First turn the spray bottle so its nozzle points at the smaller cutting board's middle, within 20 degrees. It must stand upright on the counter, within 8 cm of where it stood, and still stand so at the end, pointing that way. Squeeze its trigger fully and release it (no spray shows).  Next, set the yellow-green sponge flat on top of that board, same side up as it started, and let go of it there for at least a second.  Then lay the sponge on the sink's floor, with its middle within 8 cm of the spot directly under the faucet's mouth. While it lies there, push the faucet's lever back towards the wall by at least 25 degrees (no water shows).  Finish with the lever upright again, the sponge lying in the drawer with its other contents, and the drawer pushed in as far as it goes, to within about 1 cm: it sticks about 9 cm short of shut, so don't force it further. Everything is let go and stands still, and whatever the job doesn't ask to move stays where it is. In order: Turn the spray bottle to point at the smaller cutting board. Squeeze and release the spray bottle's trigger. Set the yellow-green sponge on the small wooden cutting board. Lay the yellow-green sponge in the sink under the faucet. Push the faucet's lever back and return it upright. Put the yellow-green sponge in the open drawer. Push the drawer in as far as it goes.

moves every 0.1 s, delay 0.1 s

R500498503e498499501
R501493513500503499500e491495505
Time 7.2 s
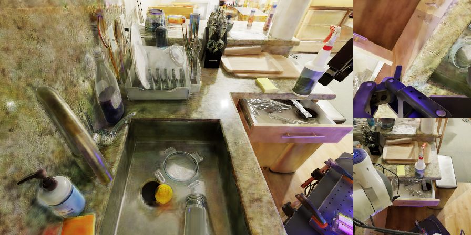C543 R599558344482598502414485451088e690484254

R503486529499506499500e480489511
R506480544499509498500e470483519
R510476555498511497500e465481526
R516474564498513496500e463482534
R523474573498514496500e462483542
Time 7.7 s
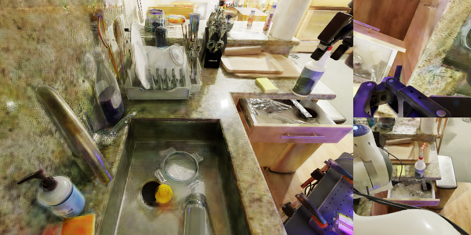C543 R603549364484599503407486465088e679479262

R533476581498516496500e464486549
R542480582498517496500e468490555
R552484582497517495500e475495560
R560489579497517495500e482500562
R566493573497517496500e489505562
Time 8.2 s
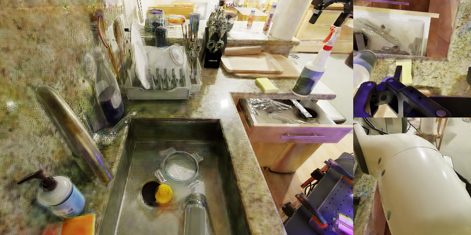C543 R625539406492600504400492496088e664474288

R570497564497516496500e497509557
R569500552497515496500e502512551
R563502543498513497500e506513545
R554504532498510498500e509512535
R541503521498508498500e509510525
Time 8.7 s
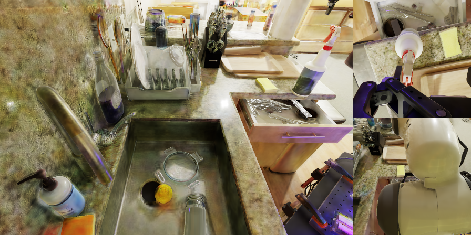C543 R661540435499600501403498525088e663478314

R521501511499504498500e504506515
R505499504e501502504
hold
hold
hold
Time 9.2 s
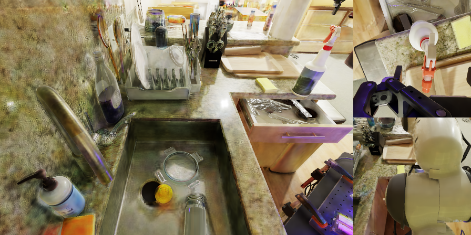C543 R670541440500600500404500530088e665481320

hold
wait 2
R499510498500501500460
R498521496500503500460
R497529495500503500463
R496527495501503500473
